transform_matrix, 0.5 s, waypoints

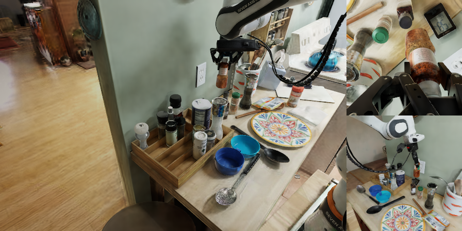R 622 -171 264, 20 -18 -96, 63 77 -1, 43. Camera 25 535 634, 67 -47 -58, -58 -81 -1
matrix: -0.748 0.633 0.200 0.622 0.609 0.774 -0.175 -0.171 -0.266 -0.009 -0.964 0.264; gripper: 0.043

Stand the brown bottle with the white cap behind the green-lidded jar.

matrix: -0.834 0.505 0.221 0.658 0.489 0.863 -0.127 -0.229 -0.255 0.002 -0.967 0.255; gripper: 0.003
